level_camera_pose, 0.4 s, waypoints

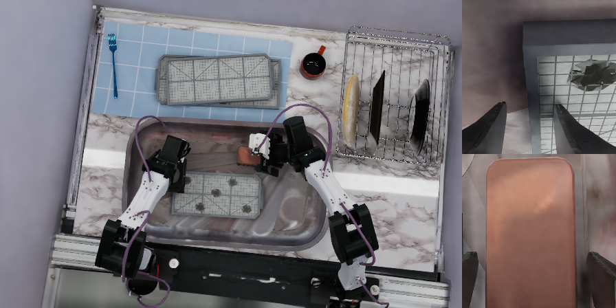R 78 1463 197, -81 59 6, 9 3 100, 71. L -180 1478 105, 1 100 5, 100 -1 -7, 33. Camera 1505, 0 99 14, 100 0 0
R519866299419559506509503600071 L455870276501600505600499493033

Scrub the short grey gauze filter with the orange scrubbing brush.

R519866299419559506509503600019 L456872278501600507600499494034
